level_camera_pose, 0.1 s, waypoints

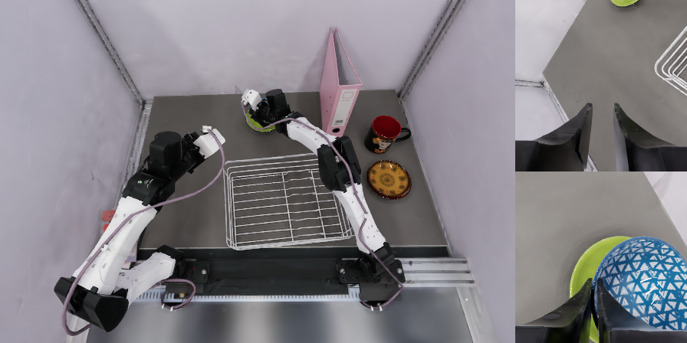R -40 884 733, -67 48 56, 50 -27 82, 7. L -198 679 457, 33 46 82, 61 56 -56, 24. Camera 964, -3 88 48, 100 3 0
R490721433433548556550473582007 L450670364533546582561556444024

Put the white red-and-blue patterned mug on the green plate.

R490722433434549556550474582036 L450670364534546582560556444023
